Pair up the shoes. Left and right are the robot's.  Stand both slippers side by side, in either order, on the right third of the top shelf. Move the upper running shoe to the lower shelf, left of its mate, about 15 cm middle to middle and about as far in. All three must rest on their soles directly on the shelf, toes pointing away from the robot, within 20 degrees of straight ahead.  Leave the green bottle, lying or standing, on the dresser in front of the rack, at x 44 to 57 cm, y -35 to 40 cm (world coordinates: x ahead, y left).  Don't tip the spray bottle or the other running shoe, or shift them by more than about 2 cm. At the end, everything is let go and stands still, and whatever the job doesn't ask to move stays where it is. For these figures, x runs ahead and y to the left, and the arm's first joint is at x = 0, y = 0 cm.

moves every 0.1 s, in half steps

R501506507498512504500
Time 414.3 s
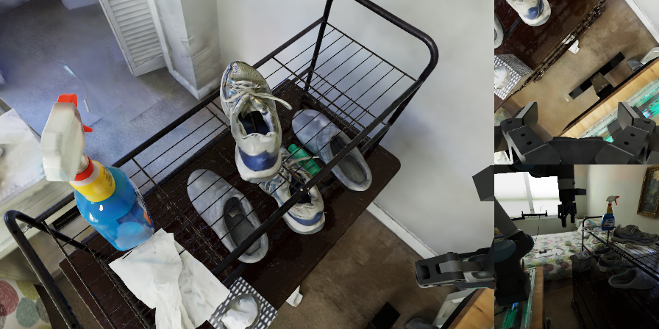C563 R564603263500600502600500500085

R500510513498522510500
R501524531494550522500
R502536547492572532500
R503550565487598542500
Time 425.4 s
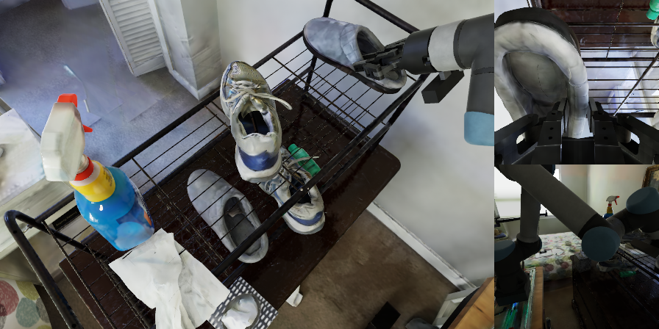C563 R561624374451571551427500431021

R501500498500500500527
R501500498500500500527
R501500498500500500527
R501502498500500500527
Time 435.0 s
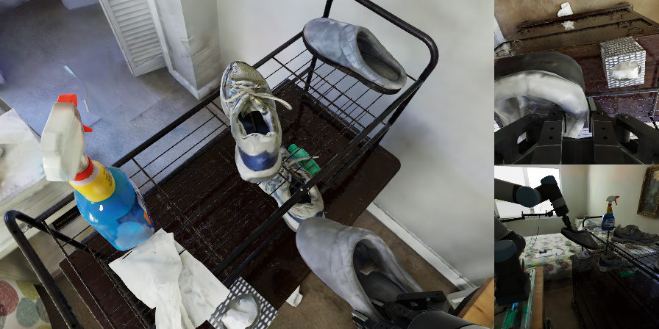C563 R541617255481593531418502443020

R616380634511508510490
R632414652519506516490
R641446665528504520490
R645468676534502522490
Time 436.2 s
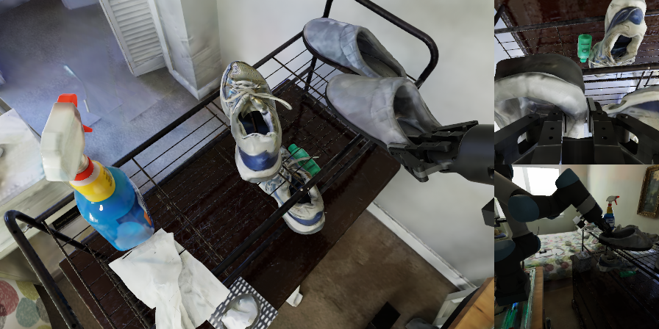C563 R560611319460574554419500441019

R394566694521486516490
R397566688519486516490
R410562659516488514490
R425560633514490513490
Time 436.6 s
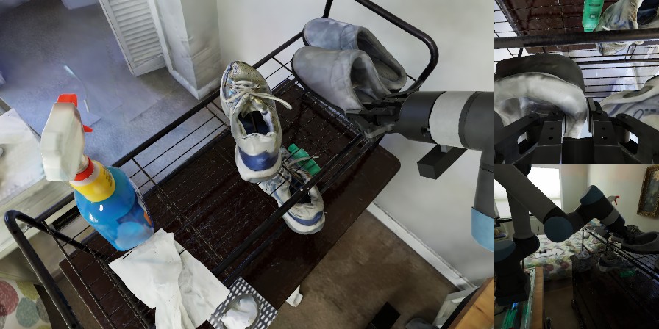C563 R548618341453567558423500437019

R448558593509494509490
R465558561506496505490
R479544536
R488530521
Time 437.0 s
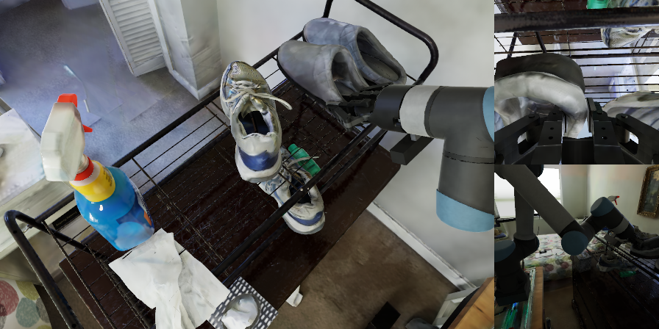C563 R543625349450564559424500435019

R492516512
R497508507
R497504505
R498502504
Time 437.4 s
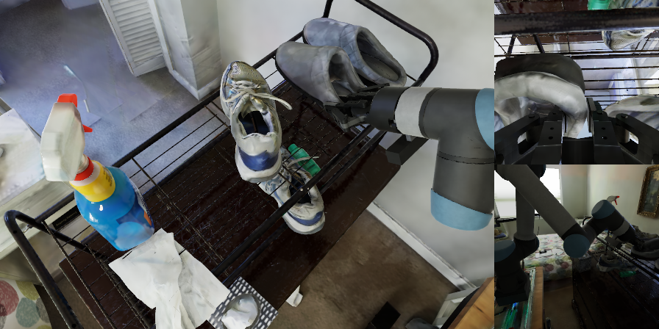C563 R543626350450563559424500435019

hold
hold
hold
hold
hold
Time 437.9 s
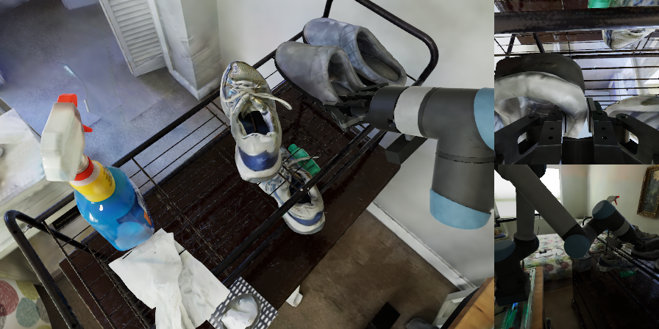C563 R542627350450563559424500435019

R501500498500500500529
R501500498500500500529
R501502498500500500529
R501502498500500500529
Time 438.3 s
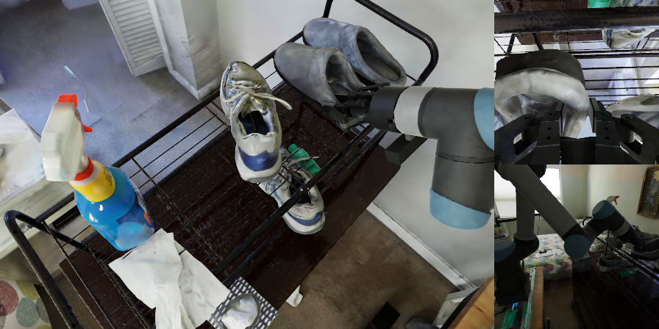C563 R542627350450563559424500435033

R508490493500500500523
R514480484500500500507
R523454464
R533432447500504500500
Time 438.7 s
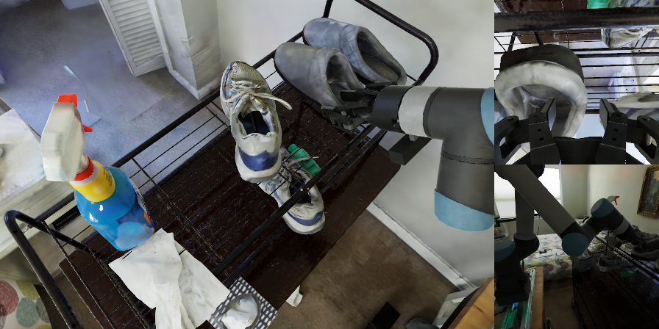C563 R543624349449563559424500435048

R522412420500510500500
R511398397498516499500
R478398373498526499500
R450400356496532498500
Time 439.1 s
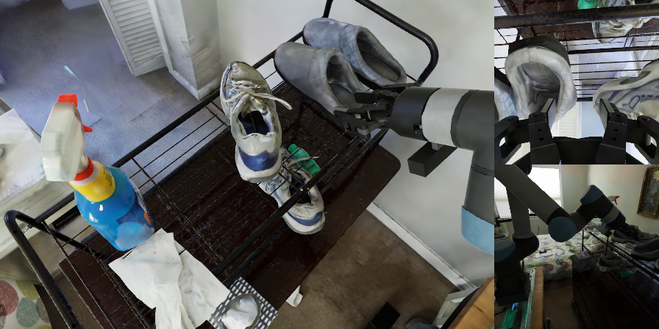C563 R544612338453563562420500439048

R422408345496538498500
R404416341496542498500
R385428345496546498518
R371440350498546499518
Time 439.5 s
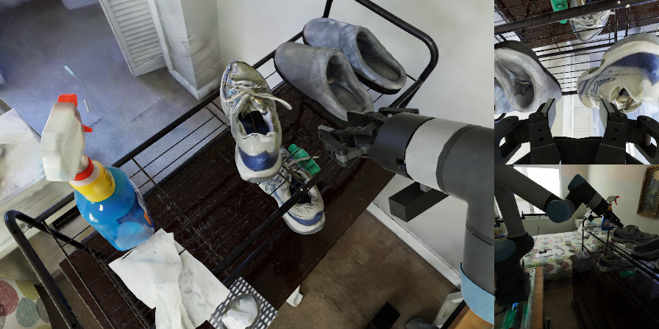C563 R533603319464565567411500453048

R371454369498544499531
R374466386500540500531
R396476412500532500525
R414484433500526500519
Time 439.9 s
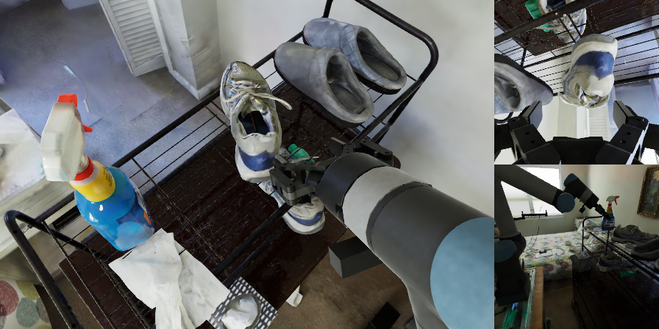C563 R518598305476566572405499469078

R442490458500518500509
R463494474500510500506
R480498486
R489500495
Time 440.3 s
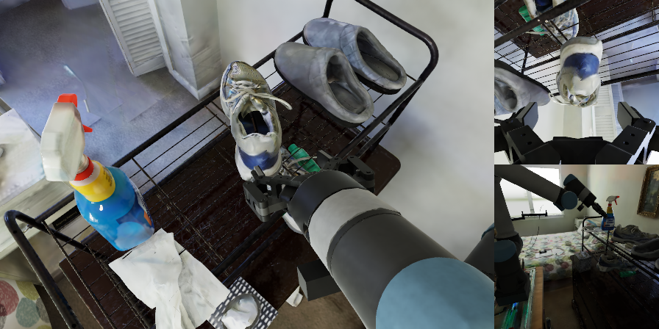C563 R513597301480566573403499474085

R496500498
hold
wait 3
R497514512
R493526521
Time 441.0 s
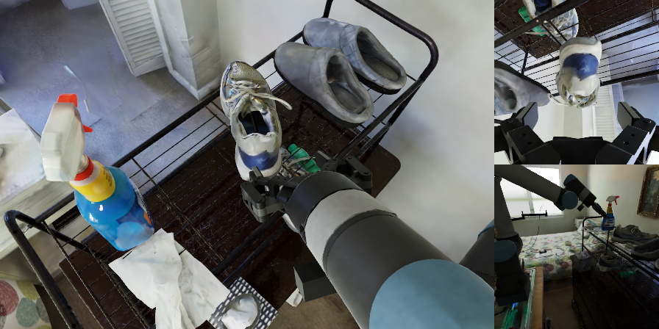C563 R512598301480566573403500474085

R483554547
R477580569501502498500
R473592582
R471598590
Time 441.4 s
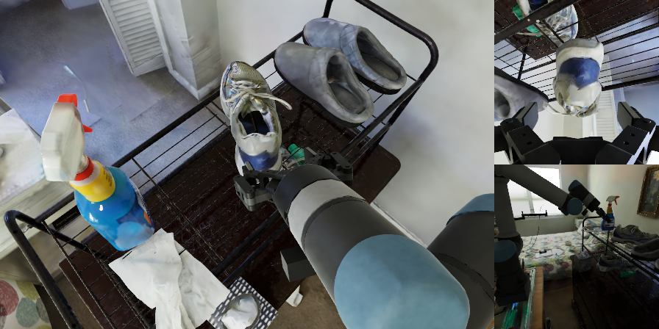C563 R510606308481566573403500475085

R476584586
R479572578
R481558573
R485548570
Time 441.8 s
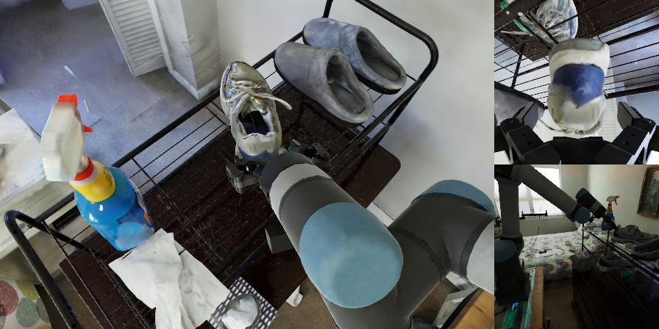C563 R507615317482566573403501475085

R486540564
R487536560
R492526545
R496516531
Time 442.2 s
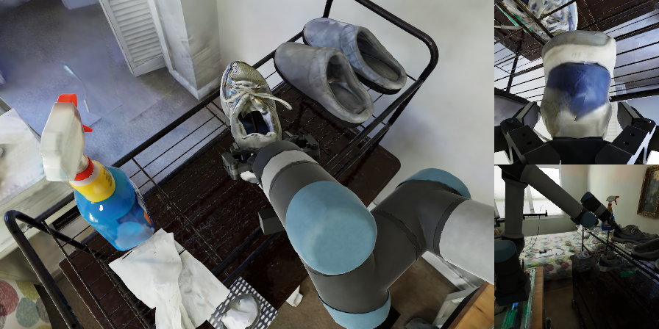C563 R505619324482566573403501475085

R499508517500500500460
R500502509500500500460
R503500504500500500460
R502498501
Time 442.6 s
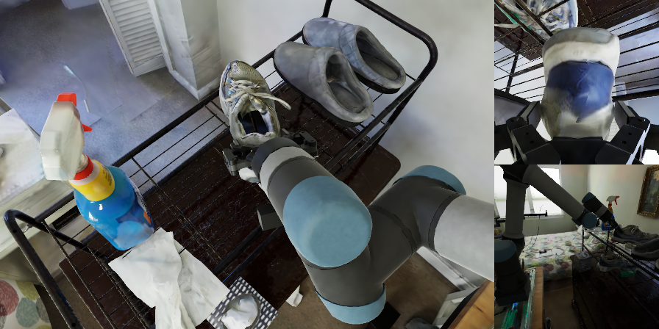C563 R505620325482566573403501475078

R503498499499500502460
R504498497499500502460
R506480487499500502460
R507464479
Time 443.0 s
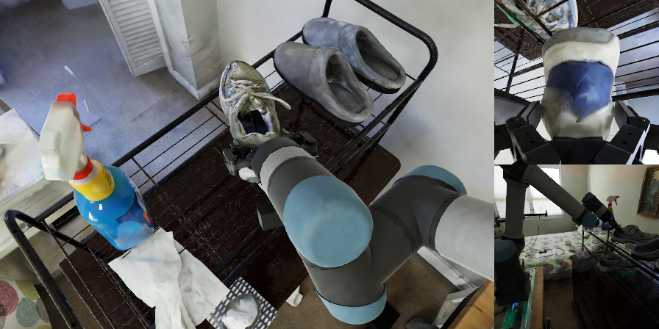C563 R505619325482566573403500475078

R512446470
R512434464
R510446469
R508460477
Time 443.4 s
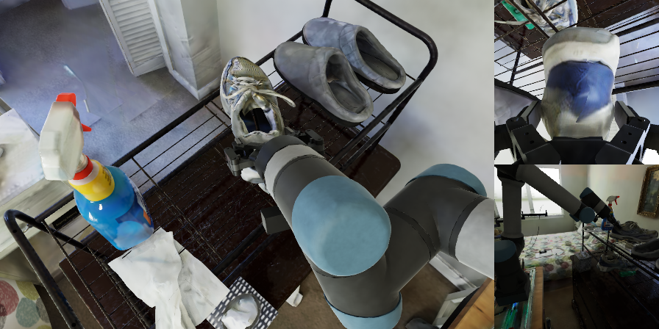C563 R506613322482566573403500475078

R505476485
R504486491
R503492493
R503494495
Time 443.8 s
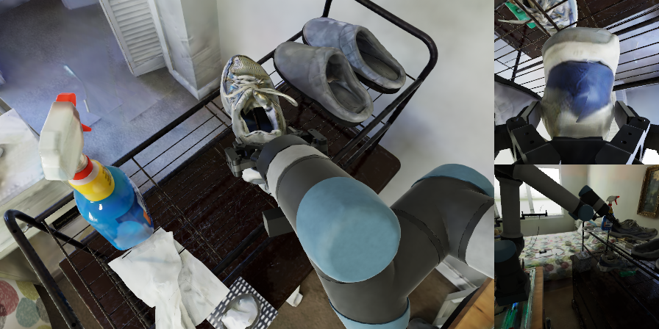C563 R506611320481566573403500475078

R502496496
hold
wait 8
R507498490496498498490
R513492477495496497490
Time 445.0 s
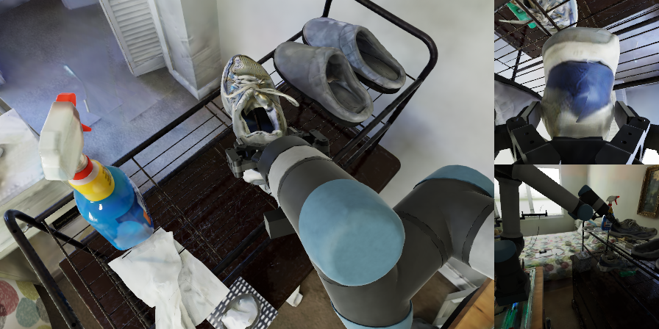C563 R506610320481566573403500475078

R531480448487494494490
R545466422482490492490
R566452387475486488490
R581440359467482485490
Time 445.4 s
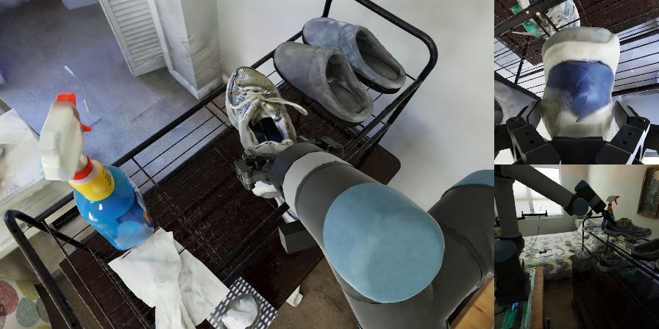C563 R511607312481571567404501472078

R595432339463480485490
R602428324459478483490
R608426316457478482490
R608424312456478482490
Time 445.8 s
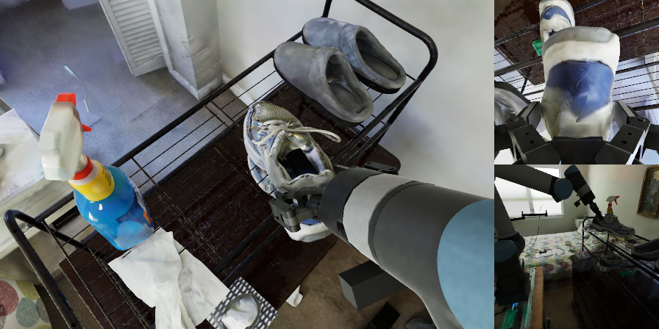C563 R522599292481583553407503463078

R608424312456478482490
R608424312457478482490
R596440326461478484490
R588460340465478486490
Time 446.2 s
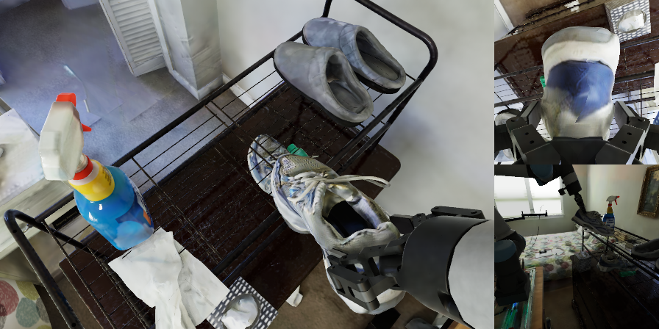C563 R534591270484592536411502454078

R567504366472480489490
R550542389479480493490
R527598413486482496490
R511642434492482498490
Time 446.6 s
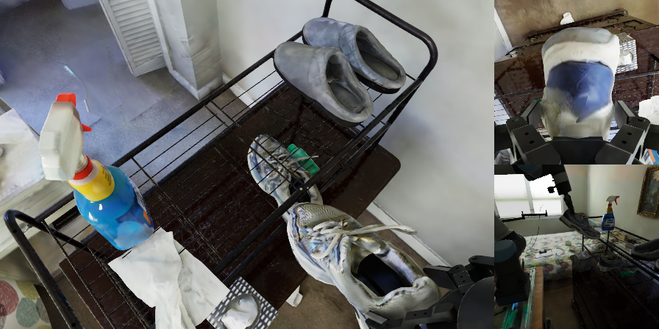C563 R541594256485596525415501447078

R497678450497480501490
R488700459501480503490
R474706479511482510490
R462704496519484516490
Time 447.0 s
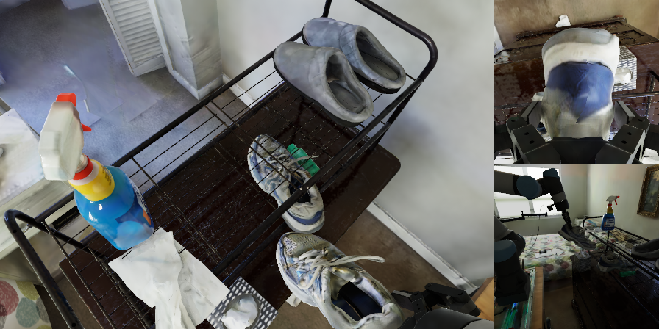C563 R539617252482595525420500440078

R453682516527488522490
R447660533534492527490
R445634543537494530490
R444616549538496531490
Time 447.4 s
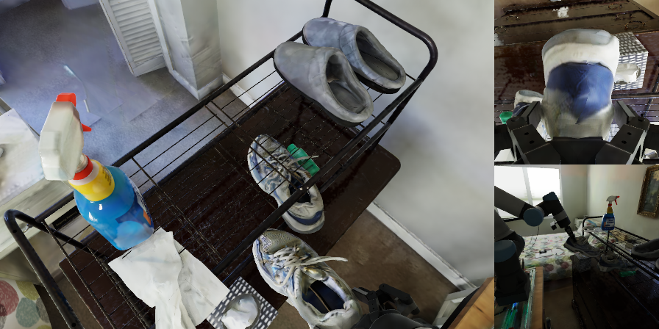C563 R533637256471589536422500437078

R441602556538498531490
R437592563537498530490
R421584585533500529490
R405578604530500525490
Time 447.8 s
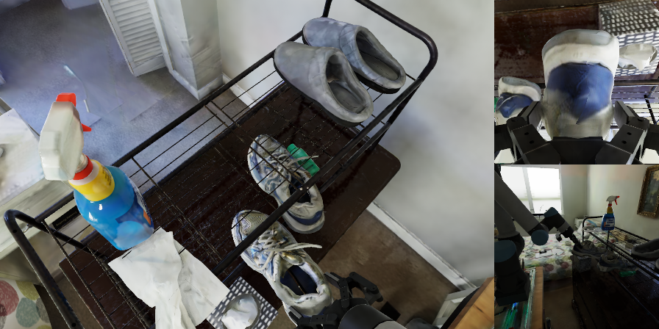C563 R525648265461578549422500437078

R395564621524500520490
R387552635517500515490
R396542624511500510490
R409534610506500505490
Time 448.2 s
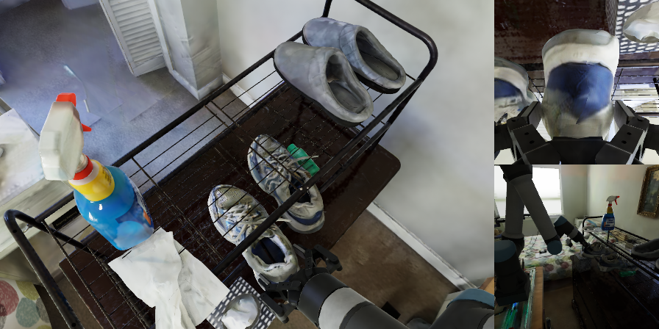C563 R512655279456571555422500437077

R432534581
R452536555
R471528533
R484520519
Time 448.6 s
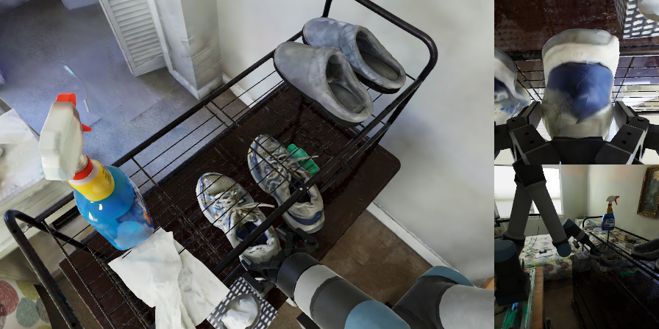C563 R505659287455570556422500437077

R491512509
R496506505
R496502503
hold
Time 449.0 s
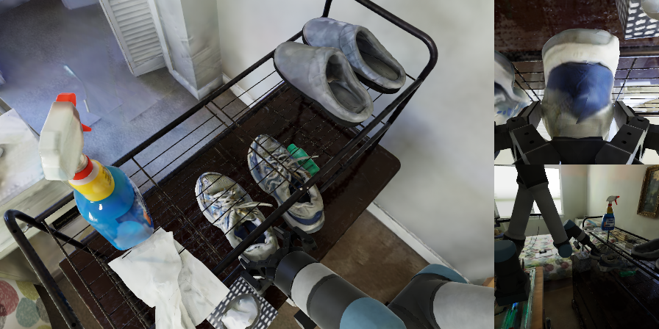C563 R505660288455570556422500437077

hold
hold
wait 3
R500502500500500500514
R500502500500500500508
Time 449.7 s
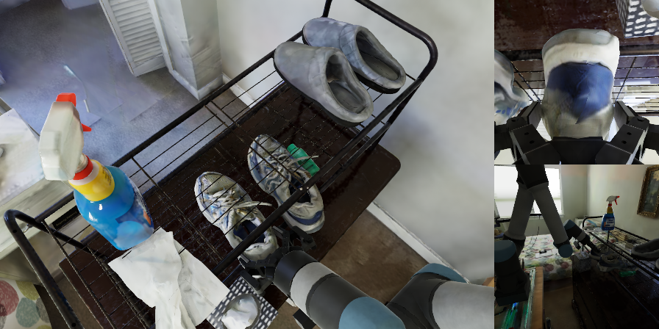C563 R505660288455570556422500437077

R500502500500500500508
R500502500500500500508
R500502500500500500507
hold
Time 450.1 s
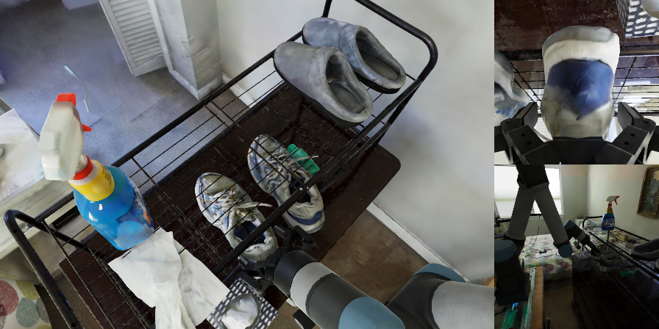C563 R504660288455569556422500437085

R510496489
R518488480
R535474457
R553458439
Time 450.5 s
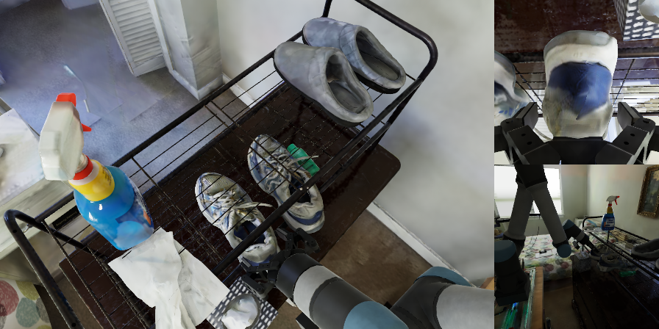C563 R506659286455569556422500437085

R578450433500498500500
R598446431500496500500
R632448449500492500500
R658452468498488499500
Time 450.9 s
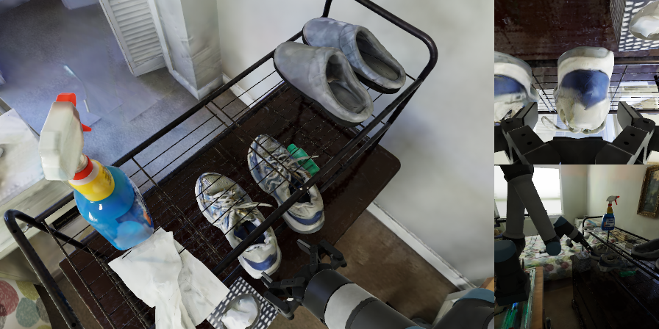C563 R517653279454569555423500436085

R673460503498484499500
R679468533498480499500
R665480577500474500500
R653490613500470500500
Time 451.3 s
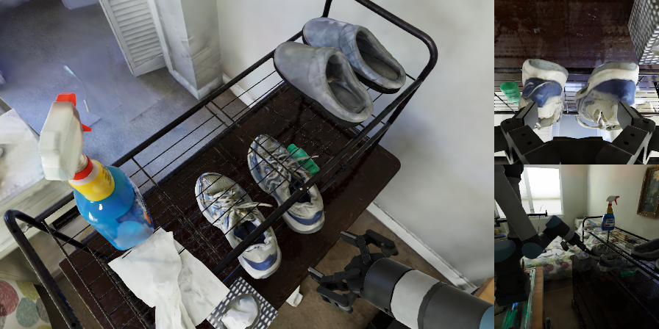C563 R538649283450571551429500430085

R636498645500468500493
R624502666499468502493
R618502678499468502490
R612504685499468502490
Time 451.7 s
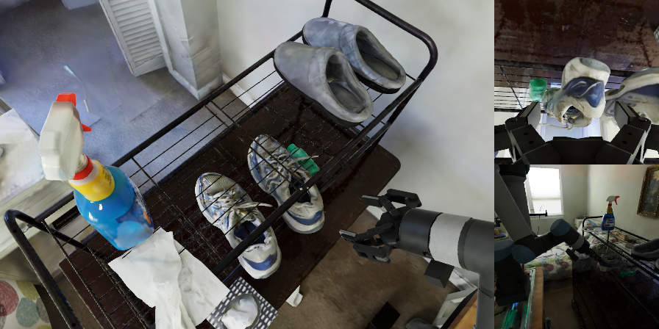C563 R552649301444571543439500421079

R605504672500470500494
R596504659500472500495
R577504629500476500500
R561504601500482500500
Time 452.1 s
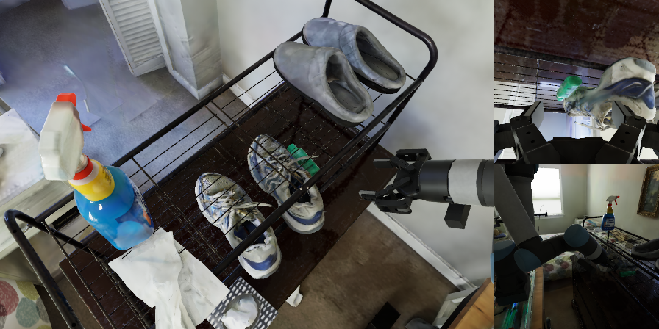C563 R563650320440571536449500414073

R539502567499488502500
R525502540499494502500
R514500522
R508500511
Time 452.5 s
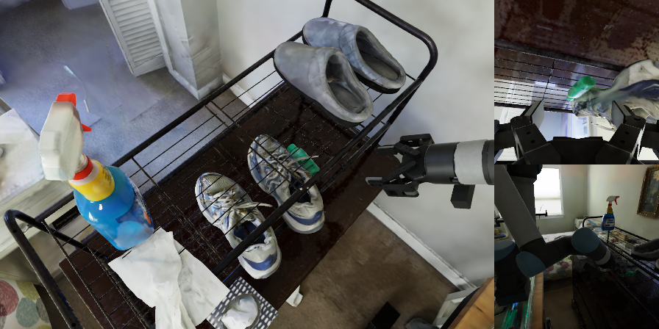C563 R567650327438571533453500412073

R505500504
R504500502
hold
hold
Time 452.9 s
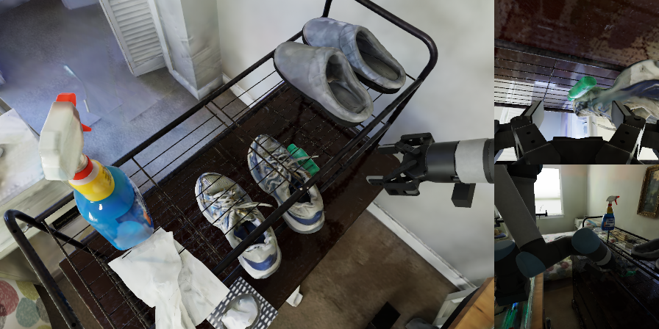C563 R567650327438571533453499412073

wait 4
R489510504504500502500
R479520508505500504500
R453546520507500510500
R429568529508500515500
